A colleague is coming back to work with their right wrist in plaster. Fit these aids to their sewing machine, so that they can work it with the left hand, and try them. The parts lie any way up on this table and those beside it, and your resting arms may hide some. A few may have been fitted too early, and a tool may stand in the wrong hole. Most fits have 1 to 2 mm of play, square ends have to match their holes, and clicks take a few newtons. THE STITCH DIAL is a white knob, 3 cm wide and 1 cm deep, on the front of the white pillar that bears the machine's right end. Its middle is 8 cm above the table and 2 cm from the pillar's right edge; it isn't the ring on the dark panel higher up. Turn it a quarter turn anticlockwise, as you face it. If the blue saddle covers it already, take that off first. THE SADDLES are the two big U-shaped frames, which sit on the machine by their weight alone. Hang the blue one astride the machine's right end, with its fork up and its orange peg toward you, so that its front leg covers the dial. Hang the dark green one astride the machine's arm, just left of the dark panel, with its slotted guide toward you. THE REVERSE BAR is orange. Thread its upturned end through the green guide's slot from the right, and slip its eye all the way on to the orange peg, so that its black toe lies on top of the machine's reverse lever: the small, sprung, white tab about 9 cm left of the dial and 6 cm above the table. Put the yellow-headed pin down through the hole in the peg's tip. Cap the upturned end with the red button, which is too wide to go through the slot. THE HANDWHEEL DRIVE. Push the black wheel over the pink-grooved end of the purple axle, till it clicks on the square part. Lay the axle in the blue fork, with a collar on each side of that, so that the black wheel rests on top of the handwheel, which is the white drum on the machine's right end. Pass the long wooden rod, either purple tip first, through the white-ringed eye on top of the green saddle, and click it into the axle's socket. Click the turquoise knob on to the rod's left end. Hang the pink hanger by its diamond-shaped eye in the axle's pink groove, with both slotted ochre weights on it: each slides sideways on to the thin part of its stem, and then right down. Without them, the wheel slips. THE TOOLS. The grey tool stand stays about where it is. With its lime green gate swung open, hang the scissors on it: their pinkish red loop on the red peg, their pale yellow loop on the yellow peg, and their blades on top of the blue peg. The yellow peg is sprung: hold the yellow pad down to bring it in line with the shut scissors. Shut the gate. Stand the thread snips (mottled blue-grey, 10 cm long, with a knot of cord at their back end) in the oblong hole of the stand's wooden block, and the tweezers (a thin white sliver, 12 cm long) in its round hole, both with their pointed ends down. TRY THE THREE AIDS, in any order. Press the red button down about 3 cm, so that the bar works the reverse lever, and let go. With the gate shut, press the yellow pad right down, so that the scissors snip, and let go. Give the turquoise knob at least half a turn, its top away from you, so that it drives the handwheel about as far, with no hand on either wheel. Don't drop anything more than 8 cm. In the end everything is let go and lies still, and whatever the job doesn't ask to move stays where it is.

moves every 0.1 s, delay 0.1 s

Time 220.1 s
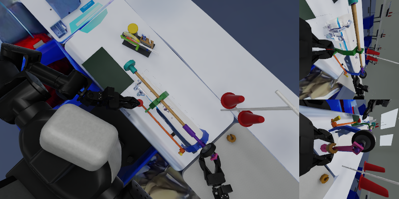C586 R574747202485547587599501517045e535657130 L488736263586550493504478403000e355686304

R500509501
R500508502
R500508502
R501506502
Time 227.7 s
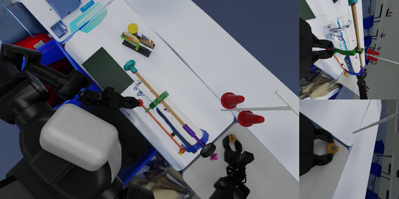C586 R622775216525570566593501463045e540677151 L488736263586550493504478403000e355686304

R500500500500500500460
R500500500500500500460
R500494500
R500488500
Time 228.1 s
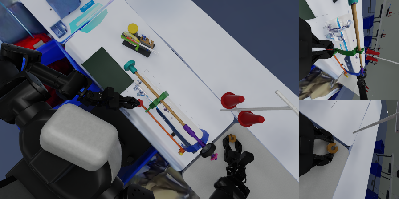C586 R621775216525571566593501463045e540676150 L488736263586550493504478403000e355686304

R501487500
R501487499
R500486500
R501484500
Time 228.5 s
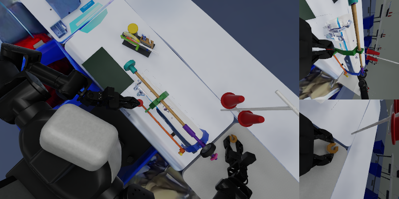C586 R621770216525571566593501464045e541673147 L488736263586550493504478403000e355686304

R501485500
R501485500
R501484500
R501488500
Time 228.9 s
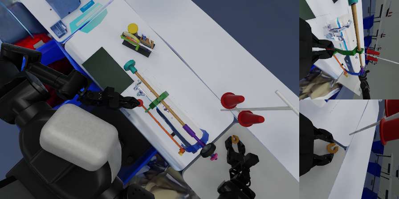C586 R621765216525571566593501464045e541669144 L488736263586550493504478403000e355686304

R501494500
hold
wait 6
R493496494500498500490
R485492489500496500490
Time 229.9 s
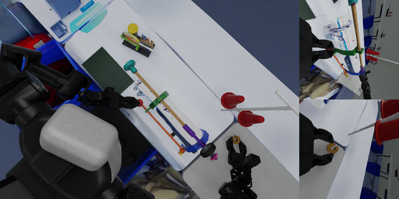C586 R621762216525570566593501464045e541666142 L488736263586550493504478403000e355686304

R474488479500492500490
R464485474501489500490
R460485468500488501490
R458485468499488501490
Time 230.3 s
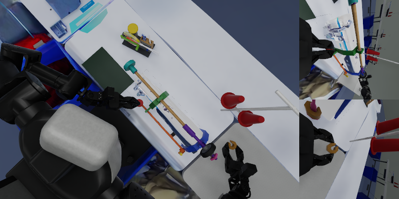C586 R611755208518568571597500476045e539656135 L488736263586550493504478403000e355686304

R459485468499489501490
R459485468499488501490
R463488472499490501490
R468490476499492501490
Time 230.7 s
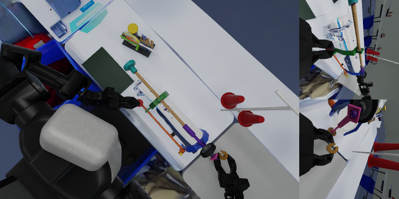C586 R595747196506568573600500492045e536642130 L488736263586550493504478403000e355686304

R471493489500494501490
R474497499499496501490
R479499508
R485500510
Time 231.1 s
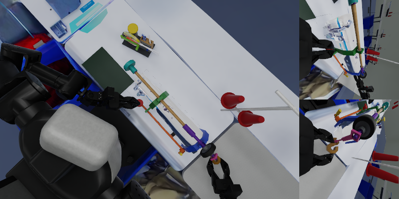C586 R585744193500569573600500500045e535635129 L488736263586550493504478403000e355686304

R491500506
R496500501e503497504
Re503498504
R500502498
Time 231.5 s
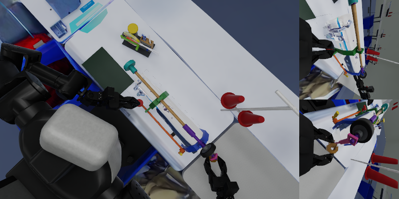C586 R581743196499568573600501500045e535633129 L488736263586550493504478403000e355686304

R501501498
R501501499
hold
hold
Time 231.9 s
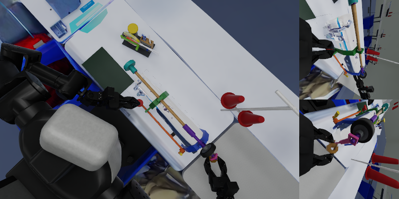C586 R582744195499569573600501500045e536632130 L488736263586550493504478403000e355686304

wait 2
R496500504
R493499507
R491498509
R491499509
R490499510
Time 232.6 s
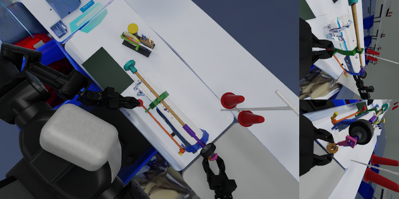C586 R579744198499569573600501500045e536631130 L488736263586550493504478403000e355686304

R490499510
R491500509
R492502508
R495505504
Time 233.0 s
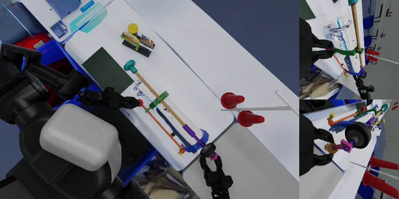C586 R576744202499569573600501500045e536630130 L488736263586550493504478403000e355686304

R498508502
R499509500
R500508499
R501506499
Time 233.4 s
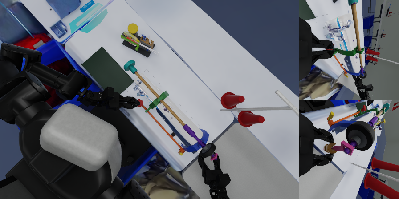C586 R574747202499569573600501501045e536633130 L488736263586550493504478403000e355686304

R501506500
R500506500
R500506500
R500505500
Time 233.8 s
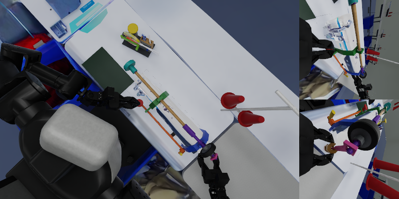C586 R575749202499569573600501501045e536635130 L488736263586550493504478403000e355686304

R501504500
R501504500
R500504500
R500504500
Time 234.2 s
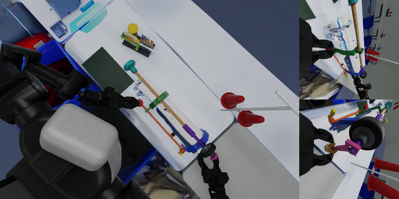C586 R575750203499569573600501501045e536636129 L488736263586550493504478403000e355686304

R500505499
R500504499
R500504500
R500504500
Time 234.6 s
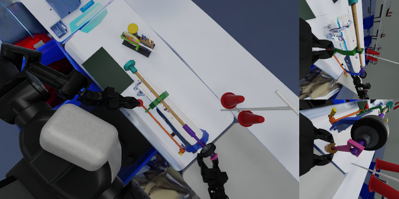C586 R574752202499569573600501501045e536638129 L488736263586550493504478403000e355686304

R500504500
R501504500
R501504500
R500503500
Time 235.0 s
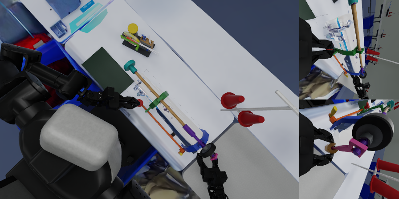C586 R574753203499569573600501501045e536639129 L488736263586550493504478403000e355686304

R500502499
hold
hold
hold
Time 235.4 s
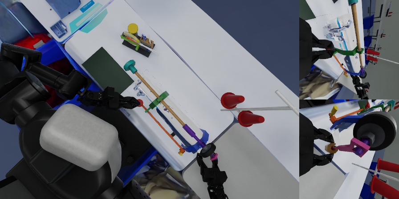C586 R575754202499569573600501501045e536640129 L488736263586550493504478403000e355686304

hold
R500500500500500500522
R500500500500500500522
R500500500500500500520
R500501500500500500509
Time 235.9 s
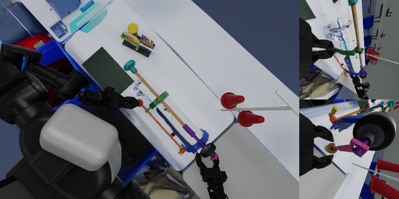C586 R575754203499569573600501501061e536640129 L488736263586550493504478403000e355686304

hold
hold
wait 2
R500495494 L500508500
R500489488 L500516500
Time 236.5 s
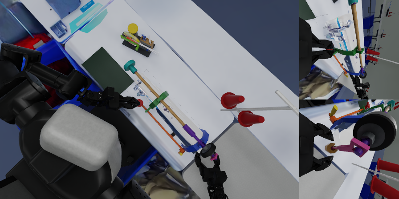C586 R575754202499568573600501501066e536639129 L488737264586550493504478402000e355686304

R499482478 L499518499
R498478474 L499515499
R498479473 L499513500
R498481475 L499514500
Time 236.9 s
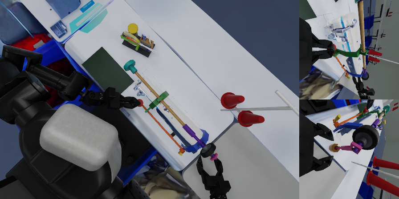C586 R575745195499568573600500501066e536632129 L488743264587550493504478402000e355687302

R498485480 L499513499
R498489484 L498513499
R498495492 L498513499
R498499497 L498513499
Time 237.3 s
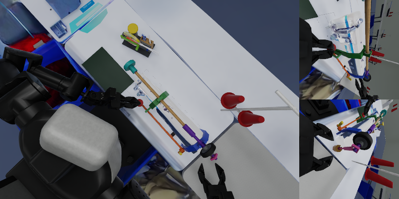C586 R575740188499568573600500501066e535626130 L487747264587550493504478402000e355689301

L499508499
L499504499
L499502498
L499502498
